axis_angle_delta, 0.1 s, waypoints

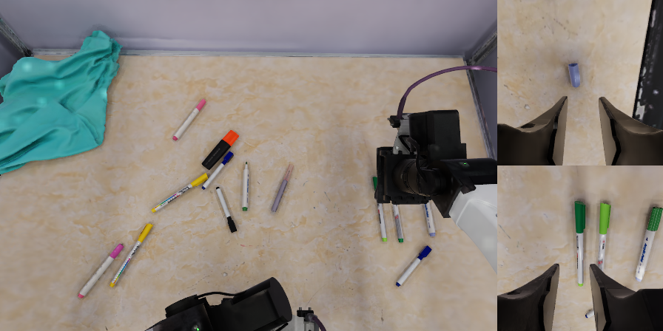R 366 -286 79, 37 0 -93, 1 -100 0, 35. L 125 -10 63, -2 -40 -92, -100 2 1, 32. Camera 163 -17 747, 36 1 -93, 1 -100 -1

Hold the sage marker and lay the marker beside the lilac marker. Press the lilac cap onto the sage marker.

right position: 0.8 5.3 1.7; rotation: 0.22 -0.96 -0.18 1.7; gripper: 3.5
left position: 0.0 0.0 0.0; rotation: -0.25 -0.60 0.76 0.7; gripper: 3.2
